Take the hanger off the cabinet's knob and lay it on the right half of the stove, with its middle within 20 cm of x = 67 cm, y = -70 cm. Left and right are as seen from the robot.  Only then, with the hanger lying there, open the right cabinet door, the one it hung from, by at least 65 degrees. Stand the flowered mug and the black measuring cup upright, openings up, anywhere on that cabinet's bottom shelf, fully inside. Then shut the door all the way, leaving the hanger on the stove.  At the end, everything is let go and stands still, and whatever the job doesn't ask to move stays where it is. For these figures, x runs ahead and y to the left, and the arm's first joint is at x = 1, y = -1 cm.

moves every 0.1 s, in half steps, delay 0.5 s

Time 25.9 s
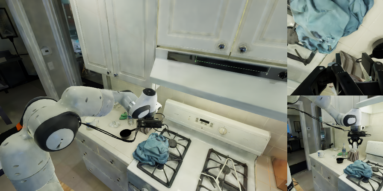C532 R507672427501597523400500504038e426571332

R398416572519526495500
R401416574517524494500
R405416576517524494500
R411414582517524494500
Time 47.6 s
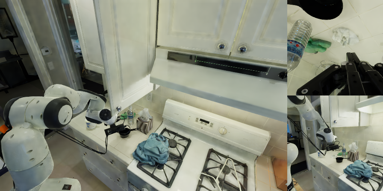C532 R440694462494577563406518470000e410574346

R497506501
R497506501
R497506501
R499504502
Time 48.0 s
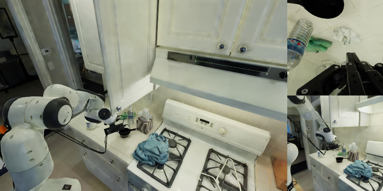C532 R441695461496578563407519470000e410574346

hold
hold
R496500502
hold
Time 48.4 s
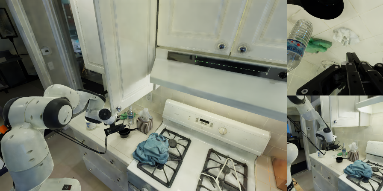C532 R441695461495578563407519470000e410574346

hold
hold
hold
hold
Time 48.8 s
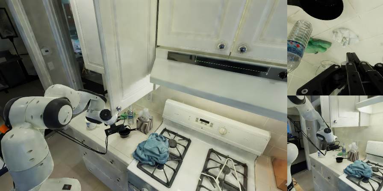C532 R441696461494577563407518469000e410574346

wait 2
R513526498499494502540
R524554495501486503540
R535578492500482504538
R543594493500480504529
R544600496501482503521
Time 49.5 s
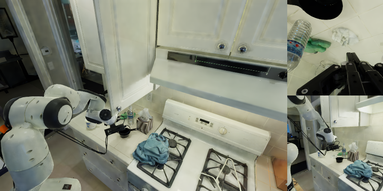C532 R441696461494577563407518469000e410574347

R538598499501482503512
R523572504501488503500
R516566505499490502500
R510556506502492501500
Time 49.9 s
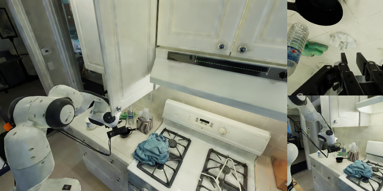C532 R442702460489577562408516463024e411576350

R507554504502494501500
R507544504
R506538501
R503532502501496503500
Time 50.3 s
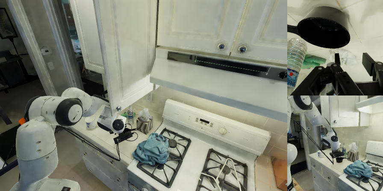C532 R448715459483577561411515456040e415581359

R502528501
R502526501
R502524501
R502518501
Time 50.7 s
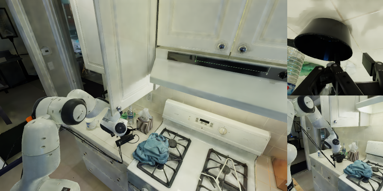C532 R449723459481577561412515454040e416585364

R500518500
R500518500
R498516499
R498512499
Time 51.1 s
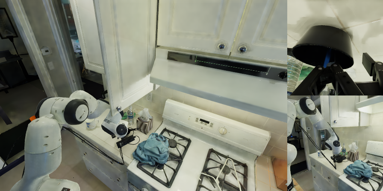C532 R449727459480577560413515453040e417588366

R497508501
R497504501
R497502501
R497502498
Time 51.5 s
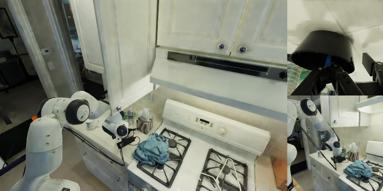C532 R450729459480577560413515453040e417589368

hold
hold
hold
hold
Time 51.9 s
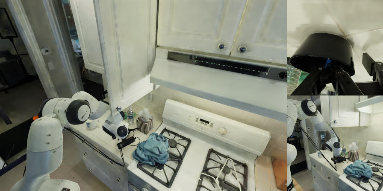C532 R450730459480577560413515453040e417590369

hold
hold
hold
hold
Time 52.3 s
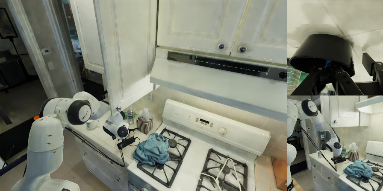C532 R450730459479577561413514453040e418590369

R496488502499500497500
R492478507
R492478507
R494478506
R497482501499500495461
R498486499499502495461
R499488497498502496463
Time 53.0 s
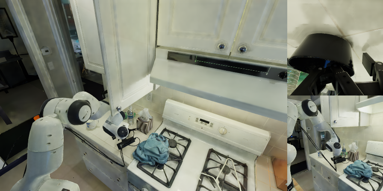C532 R449730459479577561413514452040e418590368

R499490497498502496472
R499490497499500497481
R498492496498500499490
R498494496498500499492
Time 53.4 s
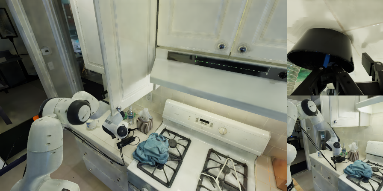C532 R449729460479576561413514452033e418589368

R499498495497500501492
R499500495499500502492
R499500495
hold
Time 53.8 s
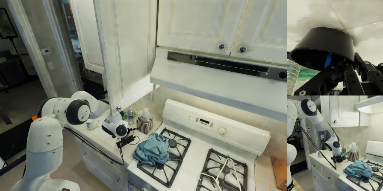C532 R449728461480577561414516452009e417589368

hold
hold
hold
hold
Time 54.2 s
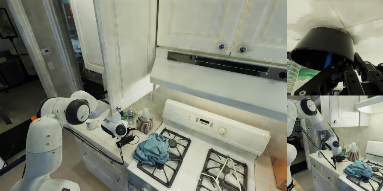C532 R448728460481577561414516452009e417588367

hold
hold
R496482495
R491464488
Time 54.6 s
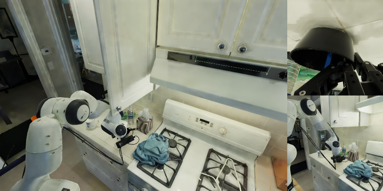C532 R448728460481577561413516453008e417588367

R472420484500502500492
R454382480500504500492
R433362507501508498492
R416358532501512498492
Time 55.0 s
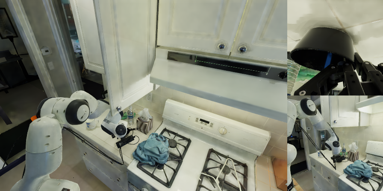C532 R448728460481577560414516452008e417588366

R422360554501516498492
R435368564499518497492
R465370556499520497492
R490368550499520497492
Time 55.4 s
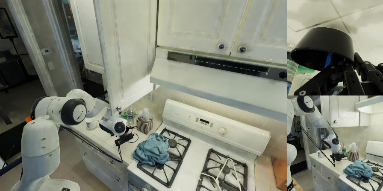C532 R446718459480577560413515453008e415583361

R507366539501520498492
R517366531501520498492
R523366520503518499492
R523366511502518501492
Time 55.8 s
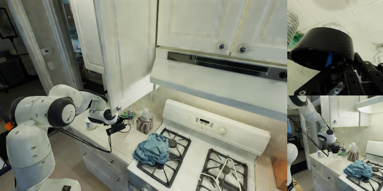C532 R435697466484577562410515458008e411575349

R525360505502518501492
R524354502501518503492
R527346502501518503492
R532342505501518503492
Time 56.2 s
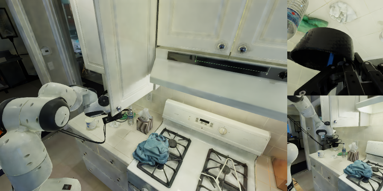C532 R435677473490577562407516466008e410571341

R540338511501518503492
R545338519499518502492
R550342534499518502492
R553346545499520502492
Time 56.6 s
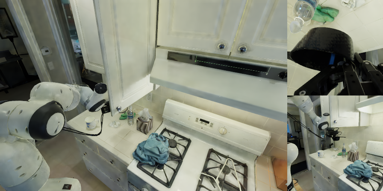C532 R439656474497577564405517474008e412568330

R565358563500524500492
R574370580498526499492
R578410596498524499492
R576446609498522499492
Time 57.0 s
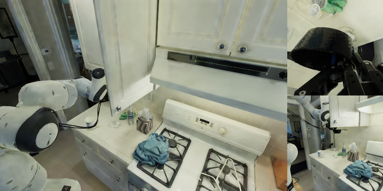C532 R445632473502577564403516483008e413567321

R573482617498520499492
R571502620497518498492
R571508620497516498492
R570506619498514499492
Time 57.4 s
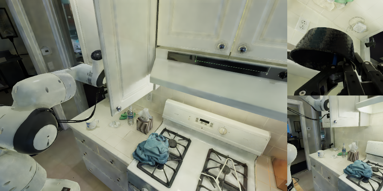C532 R455609476509576564401516495008e413567322

R570504619498512499492
R562504617500508500492
R542504599
R531510594
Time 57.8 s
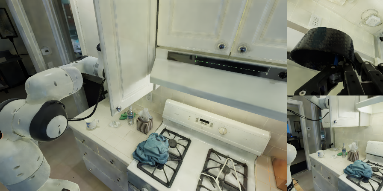C532 R465604486515577562401515506008e415570335

R521514587
R515514581
R511516576
R503514567
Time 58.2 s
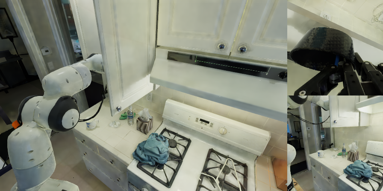C532 R476605497521577560402517513008e418576349

R496520558502494504492
R492522549502494504492
R488526544502494504492
R489528540502494504492
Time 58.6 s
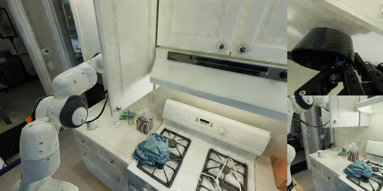C532 R481605504523577559403517515008e421582358

R489528540504494505492
R490528538504494505492
R488522537504494505492
R488518537504494505492
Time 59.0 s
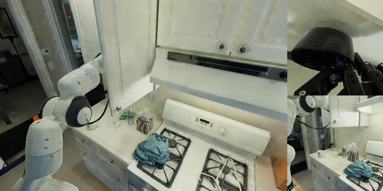C532 R484607508524577559403518515008e423585362

R486514536507494504492
R486512536507494504492
R484510535507494504492
R484512535507494504492
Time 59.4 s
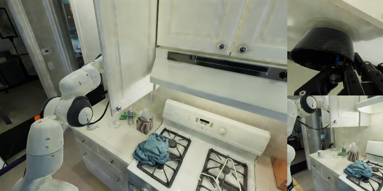C532 R484609509523578558403518515008e423586363

R488510532505494503492
R493508524502494501492
R498502515
R501500505
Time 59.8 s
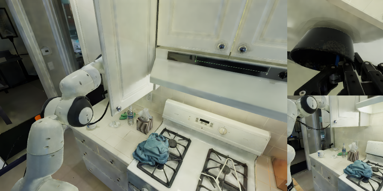C532 R484610509523578558403518515008e423587364

hold
R500500493
R498500492
R495500493
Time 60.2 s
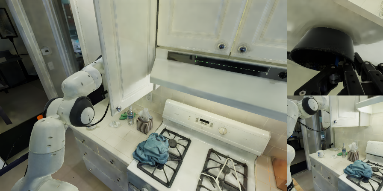C532 R482611513521577560402516514008e423589366

R495500493
R497500494
R497500494
R499500495
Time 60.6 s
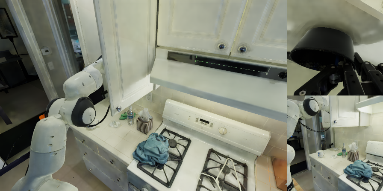C532 R483611514521576561402516513008e424590367

R499500495
R499500495
R499500495
R498500496
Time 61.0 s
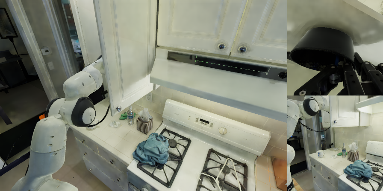C532 R483612514520577561402516513008e424590367

hold
hold
hold
hold
R499502497500500500532
